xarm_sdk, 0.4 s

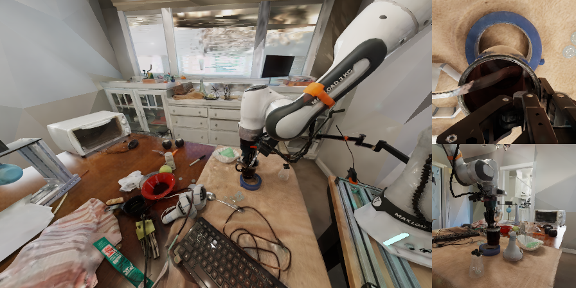R 502 73 119, -1 -5 -100, 16 99 -5, 7. Camera 386 523 518, 45 -73 -52, -85 -53 0
arm.set_servo_cartesian([502.1, 72.8, 119.3, -177.1, -0.4, 170.5])
arm.set_gripper_position(67)

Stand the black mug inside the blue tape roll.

arm.set_servo_cartesian([477.4, 71.3, 119.7, -176.6, 0.0, 170.1])
arm.set_gripper_position(1)
